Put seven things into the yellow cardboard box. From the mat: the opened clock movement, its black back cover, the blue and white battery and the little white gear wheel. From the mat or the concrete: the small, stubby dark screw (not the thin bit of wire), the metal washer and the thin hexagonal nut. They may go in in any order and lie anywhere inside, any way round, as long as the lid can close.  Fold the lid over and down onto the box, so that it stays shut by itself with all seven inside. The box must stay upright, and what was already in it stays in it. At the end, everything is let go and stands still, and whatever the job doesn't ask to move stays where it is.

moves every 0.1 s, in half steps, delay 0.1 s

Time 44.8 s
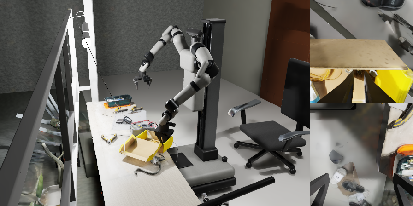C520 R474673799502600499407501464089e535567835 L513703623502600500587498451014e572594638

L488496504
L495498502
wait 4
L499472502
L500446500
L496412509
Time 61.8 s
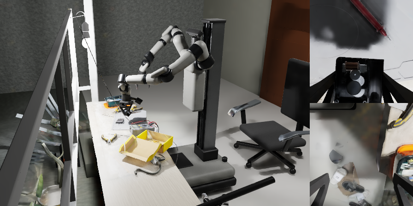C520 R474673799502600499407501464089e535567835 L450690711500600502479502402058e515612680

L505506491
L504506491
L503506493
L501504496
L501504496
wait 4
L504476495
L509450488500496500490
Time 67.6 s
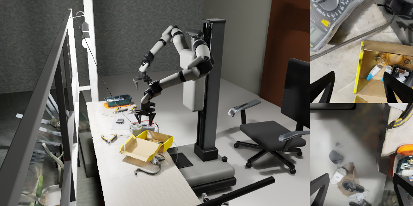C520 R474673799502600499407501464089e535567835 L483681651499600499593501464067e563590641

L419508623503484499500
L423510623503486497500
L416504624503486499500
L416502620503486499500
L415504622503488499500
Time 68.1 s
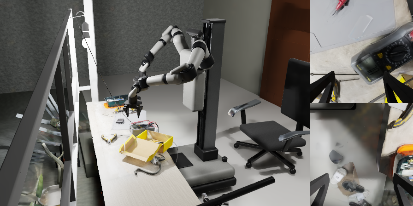C520 R474673799502600499407501464089e535567835 L462682679500600500598500478067e543601649

L417506622503492499500
L419506623503494499500
L433520609
L445534593
L472546556
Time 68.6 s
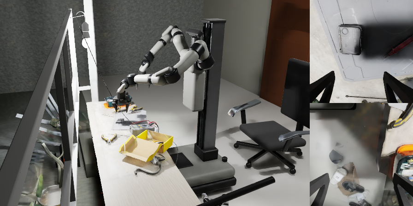C520 R474673799502600499407501464089e535567835 L442685705499600501599501485067e523610668

L492548527
L499530508
L499512497
hold
L497500497
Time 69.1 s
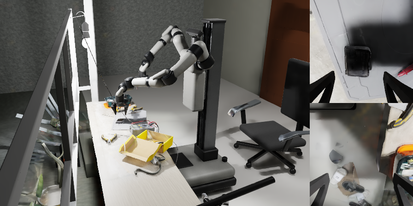C520 R474673799502600499407501464089e535567835 L440692711501600501599499485067e519615676

L496500499
L496498499
hold
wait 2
L499512497
L497522497
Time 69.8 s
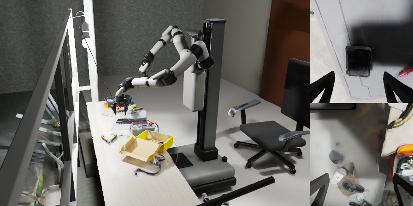C520 R474673799502600499407501464089e535567835 L439692711500600502599500485067e519615676

L498536493
L501544503498500499500
L501538509
L503532510
L502524507
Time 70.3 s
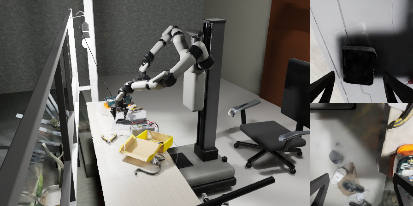C520 R474673799502600499407501464089e535567835 L439701709500600500599500486067e519618678

L500522504
L500512504502500501471
L502504507502500501471
L503502503501500498484
L501500503501500498493
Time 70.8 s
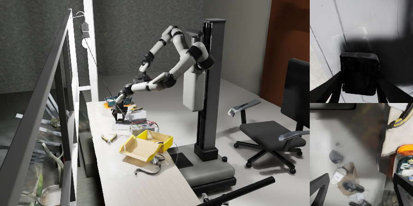C520 R474673799502600499407501464089e535567835 L439703709500600500599500486045e518620680

L504502501501500498493
L503502503501500498493
L504492501
L501482503
L502468501
L501456496
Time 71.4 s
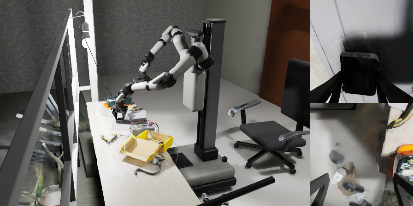C520 R474673799502600499407501464089e535567835 L438700712500600502599501484045e518619679

L502454490
L505462487
L506482489
L505496491
L507504492
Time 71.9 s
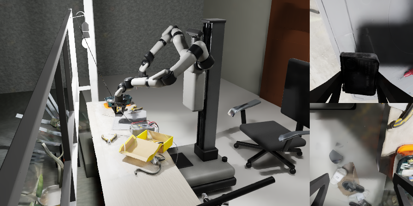C520 R474673799502600499407501464089e535567835 L437692712499600502599502484045e519615677

L507504492
L507504492
L504502495
hold
hold
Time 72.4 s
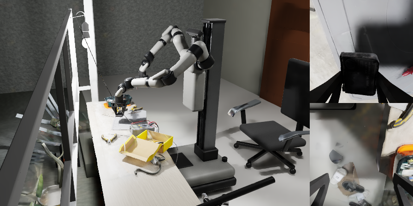C520 R474673799502600499407501464089e535567835 L438693711500600501599500485045e519615676

hold
L503474497
L505450493
L520442465499504502490
L540450440499508502490
L562478404496510499490
L569496391496510499490
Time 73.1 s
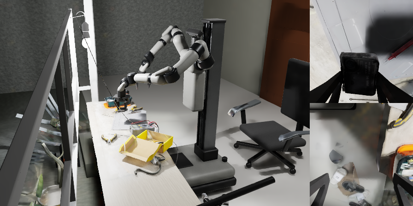C520 R474673799502600499407501464089e535567835 L445682705500600502598501480045e525609666

L574502391497512501490
L570500400499516502490
L567496402501518503490
L566496399500516504490
L571498399499516502490
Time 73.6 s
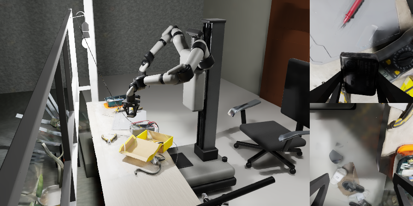C520 R474673799502600499407501464089e535567835 L465682678500600500594500465045e544600648

L571500403499516502490
L565498403499516502490
L562498399499514502490
L551498393499512502490e557488481
L543500388499508502490e546496485
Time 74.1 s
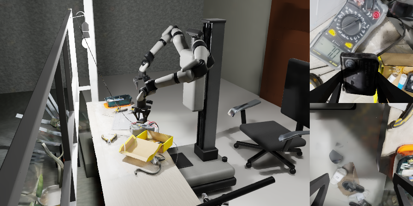C520 R474673799502600499407501464089e535567835 L481681654501600500588499452045e560593641

L528506399
L525514417
L513522437
L507532449
L506552466
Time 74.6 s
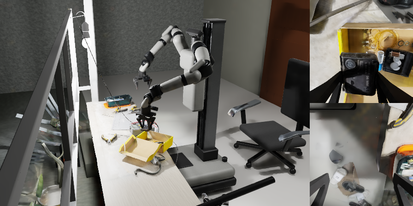C520 R474673799502600499407501464089e535567835 L487684634501600499587499451045e565594639

L503562482
L494558504505504504490
L489548513505504504490
L490530509
L489518507
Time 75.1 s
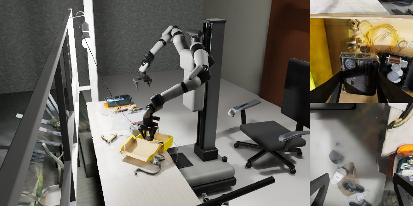C520 R474673799502600499407501464089e535567835 L490697629502600499588498452045e563600639

L488508504500500504514
L488502504500500504510
L492500505503502503507
L492500503
L490500505
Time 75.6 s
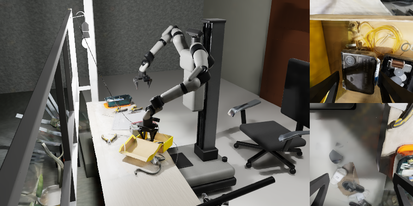C520 R474673799502600499407501464089e535567835 L489698629501600499588499452054e562602639

L494500504
hold
hold
hold
hold
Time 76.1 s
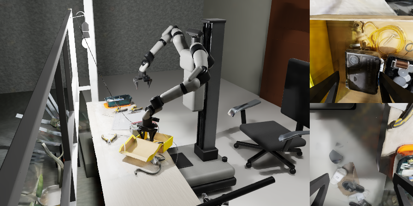C520 R474673799502600499407501464089e535567835 L488698630500600500587500451054e562601639

L500476500
L500452500
L491418495495500502476
L490398477487500501476
L469414458477502504487
L444436444471502508500
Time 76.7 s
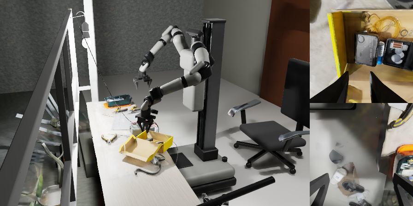C520 R474673799502600499407501464089e535567835 L484683629497600496586501449028e563596639

L422464434467502509500
L403478433466504511500
L411500442477504509500
L427522455490502505500e431554523
L461540474e451548518
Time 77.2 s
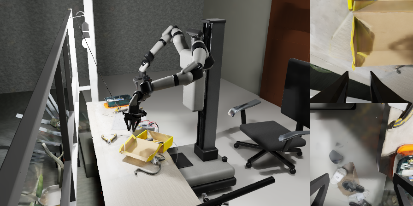C520 R474673799502600499407501464089e535567835 L465675611488595471586495449029e553598642

L486554497
L498536506
L497508503
L496494499
L496492499
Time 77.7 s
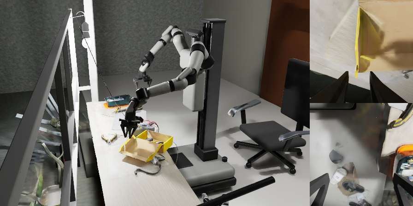C520 R474673799502600499407501464089e535567835 L462684609489595472586494449029e546605644

L496492499
L496492499
L499494497
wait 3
L498516495
L495532492
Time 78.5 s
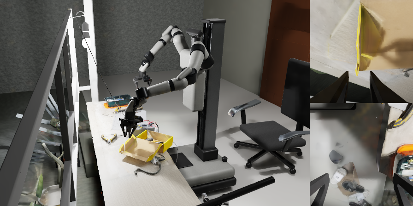C520 R474673799502600499407501464089e535567835 L462683608489595471586495449029e546605645

L494538493
L499544504
L499532504
L497520503
L499512504500502500495
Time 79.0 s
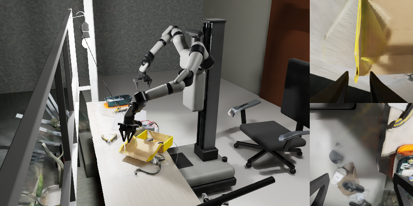C520 R474673799502600499407501464089e535567835 L460689606488595470586495449029e542608647

L500508506500502500495
L503508503501502498490
L502508505501502498493
L503508503
L502506505
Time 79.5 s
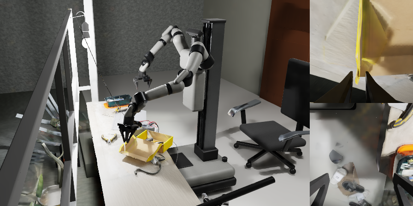C520 R474673799502600499407501464089e535567835 L460689606488595470585495448017e541609648

L504506501
L504506501
L502504501500500500495
L502502501500500500495
L502502501500500500493
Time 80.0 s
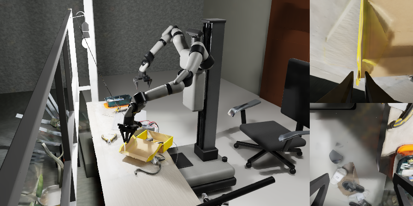C520 R474673799502600499407501464089e535567835 L460690606488595471585494448013e541609648

L499500502500500500494
L497498501500500500495
hold
hold
hold
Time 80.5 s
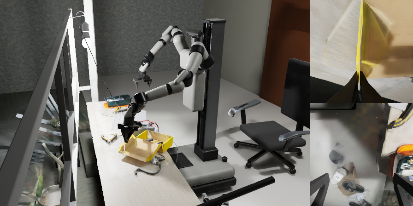C520 R474673799502600499407501464089e535567835 L460690607488595471585494448002e542609647

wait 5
L502494501492500505500
L502486501484500509500
L503476503477500515500
L511474498470498516500
L515472501466498517500
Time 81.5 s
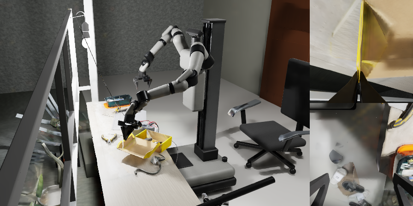C520 R474673799502600499407501464089e535567835 L459685609478587457585496448002e550607643

L516470504463498518500
L518470509462498520500
L520470510461498519500
L519474512461498519500
L520478516462498520500
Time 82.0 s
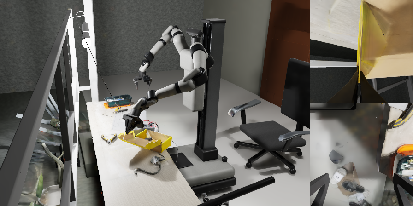C520 R474673799502600499407501464089e535567835 L461678611465565433587494450002e559605640

L520482516465500519500
L519486518468500516500
L518490513476498512500
L515494512481498512500
L510502508490498505521
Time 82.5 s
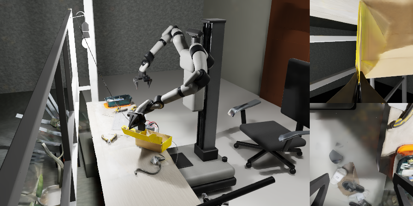C520 R474673799502600499407501464089e535567835 L464672615457538418588495452002e562607640

L507508505496498499521
L504504501501498498515
L501504503
L501502503
hold
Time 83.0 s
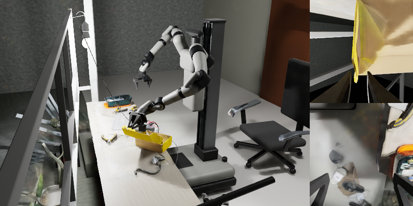C520 R474673799502600499407501464089e535567835 L465672615458534416588494453022e562608640

hold
L502504501
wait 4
L509480516
L516458530
L523442524520480510500
L533432493537454516500
L530442471544444519540
L521456461545446522540
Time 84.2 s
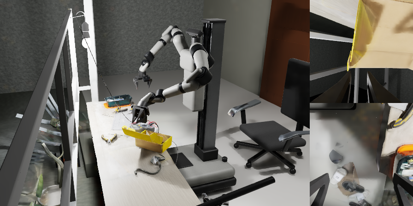C520 R474673799502600499407501464089e535567835 L471665621472550418595506471028e564603639

L522476455546446520540
L522484453547444518536
L520490458547444518524
L520494458547444518511
L516494459549444517500e489488500
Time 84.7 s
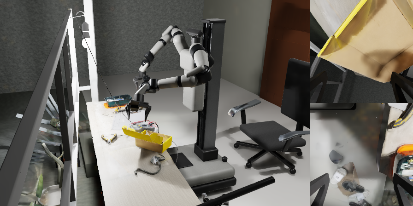C520 R474673799502600499407501464089e535567835 L476659611497579439594523526088e564601638

L514494456549444517500e485486501
L500486455546446520500
L489480451545446523500
L487506455546446520500
L485534460547446516500e439516520
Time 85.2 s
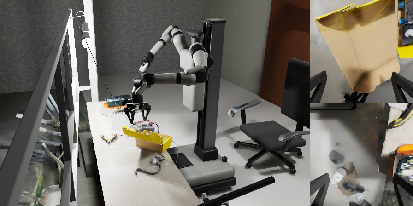C520 R474673799502600499407501464089e535567835 L478657599504598480566513574089e560601638

L486568486532468510500e451518518
L485574501512488507500
L486562510
L496556509
L503528497
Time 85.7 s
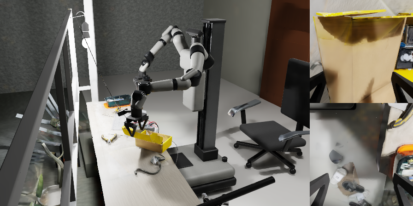C520 R474673799502600499407501464089e535567835 L476673598501600501549499587089e551607641

L499504491
L496492488
L496490488
L496490488
L496492488
L498494493
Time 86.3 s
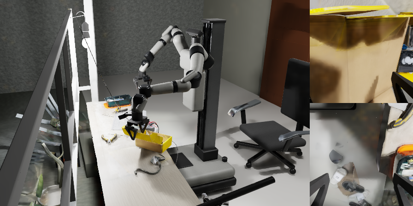C520 R474673799502600499407501464089e535567835 L477676598501600501548499588089e552609641

L500496496
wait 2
L503490508
L506482517
L512476519
L521480517
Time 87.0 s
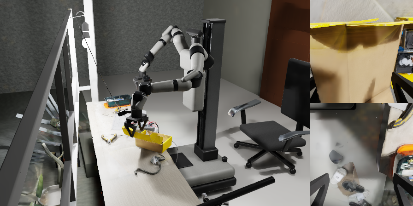C520 R474673799502600499407501464089e535567835 L476672600498600501549500587089e553607641

L524476522
L524470526e524458492
L529466537e531450492
L533460543
L539464555
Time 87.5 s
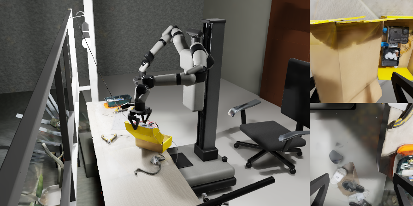C520 R474673799502600499407501464089e535567835 L481663609499600501549500587090e561599638

L547472567
L553494576
L554510576
L557532575
L557548575
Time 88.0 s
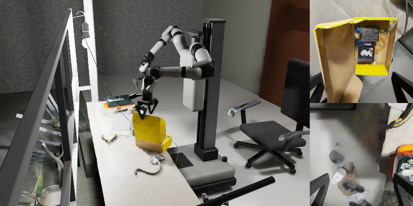C520 R474673799502600499407501464089e535567835 L489659626497600500549502587090e570594636

L553562569
L545568562
L542582552
L537592548e506552500
L531592537e503546503
